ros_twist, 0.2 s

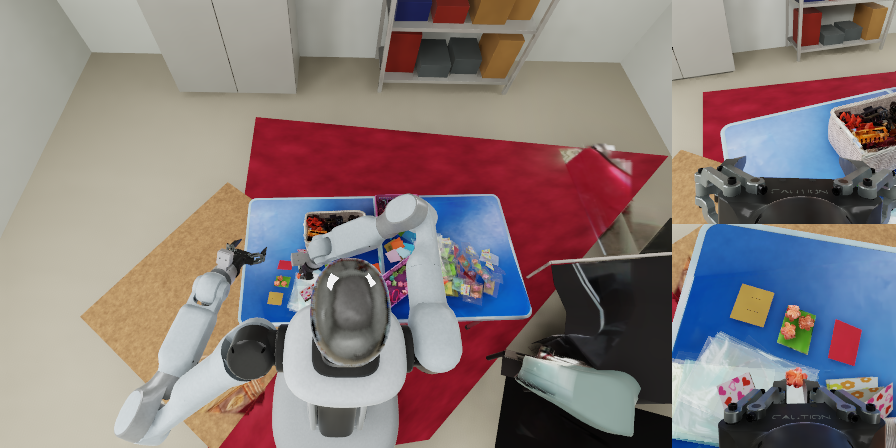R 351 154 70, 2 32 -95, 98 18 8, 18. L 417 316 242, 77 -24 -59, -30 -95 -1, 101. Camera -117 35 1432, 46 -2 -89, 0 -100 2

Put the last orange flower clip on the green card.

right_twist: {linear: {x: 0.005, y: 0.055, z: -0.015}, angular: {x: -0.01, y: 0.02, z: 0.22}}
right_gripper: {position: 0.004}
left_twist: {linear: {x: 0.000, y: 0.000, z: 0.000}, angular: {x: 0.00, y: 0.00, z: 0.00}}
left_gripper: {position: 0.101}
